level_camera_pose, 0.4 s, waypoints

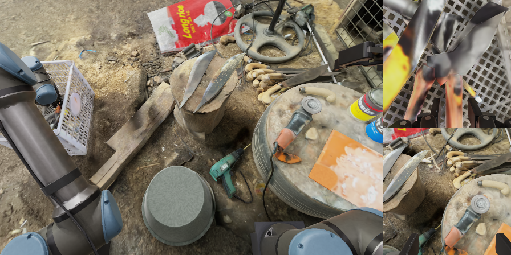R 354 339 312, 0 88 48, 100 0 -1, 87. L -684 945 578, -18 98 -4, -97 -18 17, 35. Camera 982, 1 90 44, 100 -1 0
R589585328500588548600500499087 L329736394482598496403482517035

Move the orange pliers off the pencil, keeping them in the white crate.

R589585328500588548600500499088 L329738394482598496403482517034
